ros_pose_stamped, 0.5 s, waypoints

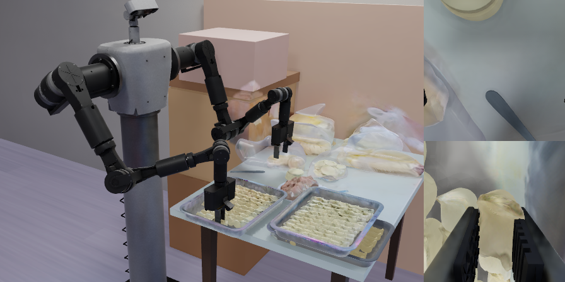R 500 -137 49, 0 0 -100, -6 -100 0, 17. L 473 420 122, -3 -1 -100, -3 -100 1, 80. Camera 1325 -1425 912, -52 78 -34, 83 56 0
right_pose: {position: {x: 0.5005, y: -0.1370, z: 0.0486}, orientation: {x: 1.000, y: -0.029, z: 0.000, w: 0.002}}
right_gripper: {position: 0.0166}
left_pose: {position: {x: 0.4734, y: 0.4200, z: 0.1223}, orientation: {x: 1.000, y: -0.013, z: -0.017, w: 0.005}}
left_gripper: {position: 0.0800}

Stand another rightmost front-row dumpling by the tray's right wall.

right_pose: {position: {x: 0.5006, y: -0.1308, z: 0.0406}, orientation: {x: 1.000, y: -0.029, z: -0.003, w: 0.002}}
right_gripper: {position: 0.0136}
